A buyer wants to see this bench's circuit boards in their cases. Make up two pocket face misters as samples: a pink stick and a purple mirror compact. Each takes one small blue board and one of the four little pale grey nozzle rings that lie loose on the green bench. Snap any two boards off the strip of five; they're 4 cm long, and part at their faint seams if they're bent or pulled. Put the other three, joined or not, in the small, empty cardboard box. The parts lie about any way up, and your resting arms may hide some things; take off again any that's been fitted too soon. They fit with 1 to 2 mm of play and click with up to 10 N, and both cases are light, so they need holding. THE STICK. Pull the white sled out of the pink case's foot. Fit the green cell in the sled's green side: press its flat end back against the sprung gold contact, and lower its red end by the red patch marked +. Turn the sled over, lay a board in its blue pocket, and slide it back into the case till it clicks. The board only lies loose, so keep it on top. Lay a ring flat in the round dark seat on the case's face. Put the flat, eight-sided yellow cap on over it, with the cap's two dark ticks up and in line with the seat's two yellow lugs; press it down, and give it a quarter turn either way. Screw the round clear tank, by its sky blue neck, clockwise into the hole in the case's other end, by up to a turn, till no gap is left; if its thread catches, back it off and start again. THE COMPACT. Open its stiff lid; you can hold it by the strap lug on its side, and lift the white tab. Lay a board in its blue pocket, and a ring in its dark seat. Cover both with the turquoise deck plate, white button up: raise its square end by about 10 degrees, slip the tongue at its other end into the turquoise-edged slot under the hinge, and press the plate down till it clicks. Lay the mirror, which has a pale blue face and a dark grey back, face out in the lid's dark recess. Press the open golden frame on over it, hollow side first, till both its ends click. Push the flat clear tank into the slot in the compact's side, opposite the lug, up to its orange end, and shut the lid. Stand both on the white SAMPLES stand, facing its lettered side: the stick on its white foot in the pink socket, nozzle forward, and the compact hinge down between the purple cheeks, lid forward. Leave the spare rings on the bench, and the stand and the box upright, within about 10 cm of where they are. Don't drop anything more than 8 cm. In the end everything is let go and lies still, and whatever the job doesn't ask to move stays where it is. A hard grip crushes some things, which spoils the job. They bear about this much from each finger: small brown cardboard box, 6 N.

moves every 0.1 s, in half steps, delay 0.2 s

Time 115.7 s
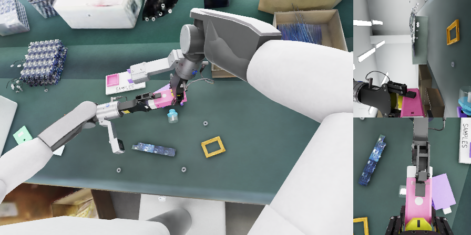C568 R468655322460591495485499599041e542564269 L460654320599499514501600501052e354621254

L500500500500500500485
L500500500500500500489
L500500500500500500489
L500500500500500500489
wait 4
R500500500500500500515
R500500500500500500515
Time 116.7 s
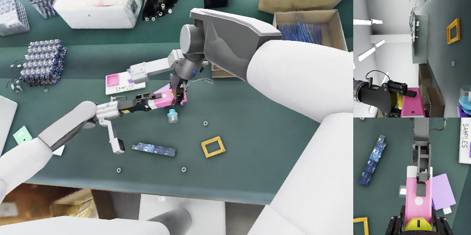C568 R468655322460591495485499599041e542564269 L460654321599499515501600501040e354621254

R500500500500500500512
hold
hold
hold
hold
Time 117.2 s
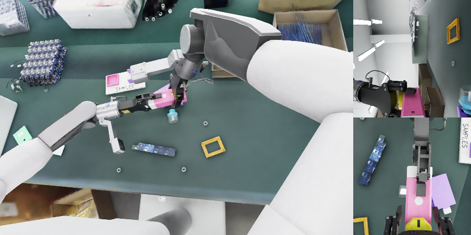C568 R468655322460591495485499599055e543564268 L460654321599499515500600501040e354621254

hold
R500498500
R506486500
R512476501
R520458503500500508500
R528446505499500512500
R534444508497502516500
R535446510497502520500
R528464509499502516500
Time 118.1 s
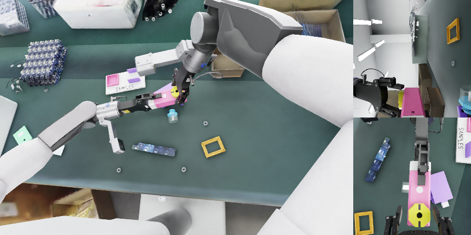C568 R473646322455589493484500599055e547562265 L460654321599499515500600501040e354621254

R520476507501502512500
R508488502500500506500
R504496502
hold
hold
